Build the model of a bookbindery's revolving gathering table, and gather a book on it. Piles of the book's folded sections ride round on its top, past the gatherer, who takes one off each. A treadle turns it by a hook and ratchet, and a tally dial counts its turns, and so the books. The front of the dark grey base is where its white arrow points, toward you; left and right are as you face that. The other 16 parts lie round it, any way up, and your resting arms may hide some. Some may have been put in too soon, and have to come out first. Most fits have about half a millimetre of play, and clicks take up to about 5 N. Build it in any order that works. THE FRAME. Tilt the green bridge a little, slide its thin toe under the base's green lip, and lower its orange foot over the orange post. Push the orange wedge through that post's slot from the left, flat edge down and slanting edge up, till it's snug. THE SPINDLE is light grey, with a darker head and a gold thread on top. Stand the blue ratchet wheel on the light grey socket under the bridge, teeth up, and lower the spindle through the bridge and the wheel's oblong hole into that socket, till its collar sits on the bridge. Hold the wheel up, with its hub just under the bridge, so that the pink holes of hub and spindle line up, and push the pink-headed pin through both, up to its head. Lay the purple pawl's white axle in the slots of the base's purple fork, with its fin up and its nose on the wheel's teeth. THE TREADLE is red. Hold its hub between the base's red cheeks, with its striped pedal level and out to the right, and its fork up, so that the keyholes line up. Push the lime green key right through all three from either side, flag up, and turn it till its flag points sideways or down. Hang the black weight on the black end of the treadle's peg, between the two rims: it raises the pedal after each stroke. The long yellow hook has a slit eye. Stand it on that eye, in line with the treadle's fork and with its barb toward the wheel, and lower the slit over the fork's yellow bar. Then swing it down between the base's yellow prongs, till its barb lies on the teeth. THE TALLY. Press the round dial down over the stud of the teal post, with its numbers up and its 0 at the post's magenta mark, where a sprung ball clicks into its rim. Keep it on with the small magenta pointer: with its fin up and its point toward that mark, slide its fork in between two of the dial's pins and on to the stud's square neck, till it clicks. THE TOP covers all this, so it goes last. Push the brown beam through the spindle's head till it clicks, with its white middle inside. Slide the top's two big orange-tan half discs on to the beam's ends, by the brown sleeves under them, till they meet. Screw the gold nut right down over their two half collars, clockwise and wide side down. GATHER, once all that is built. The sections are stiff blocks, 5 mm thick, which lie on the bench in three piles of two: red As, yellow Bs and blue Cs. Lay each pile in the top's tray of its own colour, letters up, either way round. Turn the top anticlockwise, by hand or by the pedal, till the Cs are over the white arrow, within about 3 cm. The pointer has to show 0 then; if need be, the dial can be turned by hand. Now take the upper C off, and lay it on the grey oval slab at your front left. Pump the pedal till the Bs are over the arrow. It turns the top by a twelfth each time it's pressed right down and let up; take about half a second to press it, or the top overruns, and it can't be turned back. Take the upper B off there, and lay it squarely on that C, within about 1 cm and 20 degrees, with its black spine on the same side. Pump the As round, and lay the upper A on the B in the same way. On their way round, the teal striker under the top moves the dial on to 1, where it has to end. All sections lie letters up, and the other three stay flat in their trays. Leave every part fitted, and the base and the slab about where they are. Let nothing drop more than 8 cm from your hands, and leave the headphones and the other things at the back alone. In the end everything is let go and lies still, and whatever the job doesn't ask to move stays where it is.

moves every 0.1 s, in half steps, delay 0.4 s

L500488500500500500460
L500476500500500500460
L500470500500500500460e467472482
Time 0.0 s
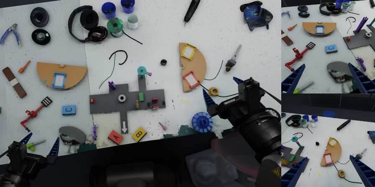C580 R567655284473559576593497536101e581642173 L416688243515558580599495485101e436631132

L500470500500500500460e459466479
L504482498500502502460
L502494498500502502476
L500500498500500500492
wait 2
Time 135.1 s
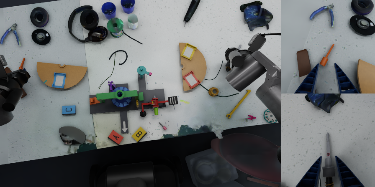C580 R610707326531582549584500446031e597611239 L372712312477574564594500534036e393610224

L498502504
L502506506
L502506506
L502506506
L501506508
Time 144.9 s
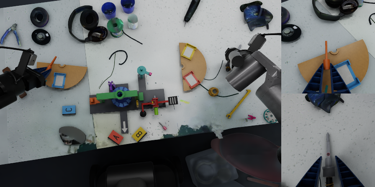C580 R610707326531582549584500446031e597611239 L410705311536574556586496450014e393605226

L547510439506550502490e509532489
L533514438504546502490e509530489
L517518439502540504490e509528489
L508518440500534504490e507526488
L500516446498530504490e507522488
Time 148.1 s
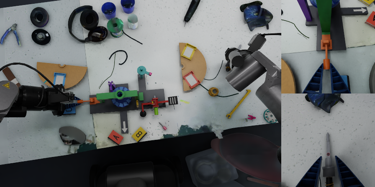C580 R610707326531582549584500446031e597611239 L439713277564576505508500400014e398622220

hold
L506500500
L508500501
L508500501500500502490
L510500501
L508500501
L506498500
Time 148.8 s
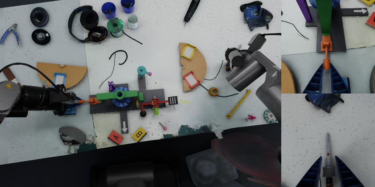C580 R610707326531582549584500446031e597611239 L440713278564577505508500400014e398622220

L504498500
L506498500
L508498501
L510498501500500502490
L508498501
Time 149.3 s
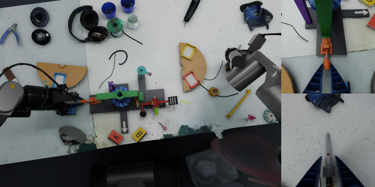C580 R610707326531582549584500446031e597611239 L442713278563577505508500400014e398622220

L506498500
L508498501
L510498501
L510498501
L508498501
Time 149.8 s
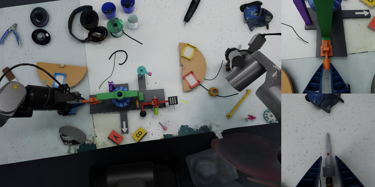C580 R610707326531582549584500446031e597611239 L444713278562578505508500400014e397621220

L508498501
L508498501
L508498501
L506498500
L504498500
L504498500
hold
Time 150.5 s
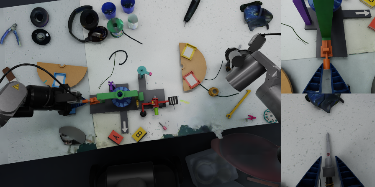C580 R610707326531582549584500446031e597611239 L444713278562578505508500400015e397621220

hold
hold
hold
L500498502500500500514
L500498502500500500508
hold
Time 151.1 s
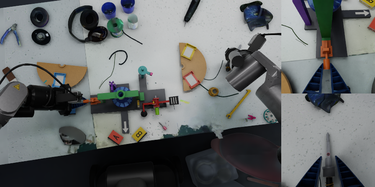C580 R610707326531582549584500446031e597611239 L445713278562578505508500400015e398622220

L488506497
L490506497
L492504497
L494502500
hold
L492492499
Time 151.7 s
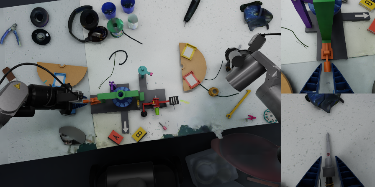C580 R610707326531582549584500446031e597611239 L446712278563577505508500400022e398621221

L486482499
L482476499
L486480499
L488480499
L486476497
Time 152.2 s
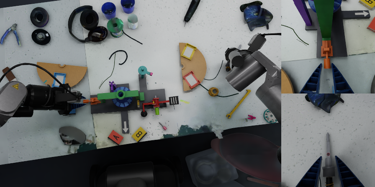C580 R610707326531582549584500446031e597611239 L444712278562578505508500400022e397621220

L484474499
L488478499
L496488500
L502496500
hold
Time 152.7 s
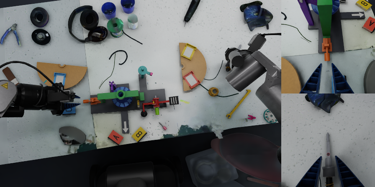C580 R610707326531582549584500446031e597611239 L440706278562578505508500400022e393617219

hold
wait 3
R502506502500500500487
R504512506500500500487
R503514508498500500493
R503512508
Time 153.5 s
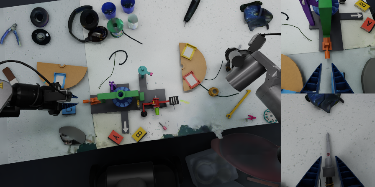C580 R610707326531582549584500446031e596611239 L439705278562578505508500400022e392616218

R501510510
R500506506
R500506504
R502508506
R502508506
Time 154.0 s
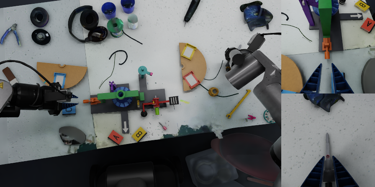C580 R611710328531582548584500446019e594613241 L439705277562578505508500400022e392616218

R500506506
R502508506
R502508506
R502506506
R500506506
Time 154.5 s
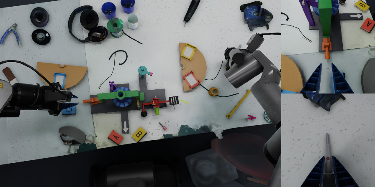C580 R612712329531582548584500446019e591615242 L439705277563578505508500400022e392616218

R500506506
R502506506
R502506506
R502508506
R500504506
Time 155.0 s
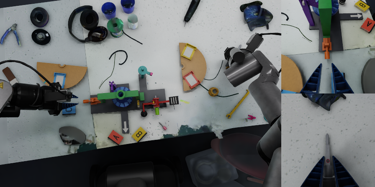C580 R613714330531582548584500446019e588617243 L439705277563578505508500400022e392616218

hold
R498498504
hold
hold
hold
